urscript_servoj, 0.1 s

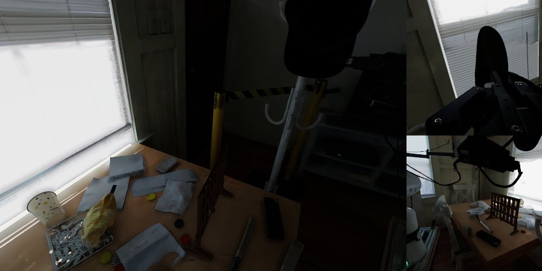R joints -16 -43 -26 -154 87 114 -107, 429 -117 538, 83 55 8, -55 81 18, 8. Camera 288 590 642, 59 -61 -53, -71 -70 3
servoj([-0.2872, -0.7493, -0.4625, -2.6857, 1.5155, 1.9899, -1.8619])
rq_move(231)

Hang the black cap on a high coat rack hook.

servoj([-0.2494, -0.6265, -0.5436, -2.5896, 1.4858, 1.9223, -1.8851])
rq_move(255)
